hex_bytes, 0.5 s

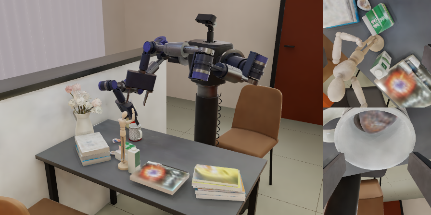R -178 767 1830, 35 89 29, -63 0 78, 59. L -142 545 1584, -23 97 -5, 94 24 25, 90. Camera 891, 0 34 94, 100 0 0

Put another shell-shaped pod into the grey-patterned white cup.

7588126D67F17F38038AA800800800800800800002
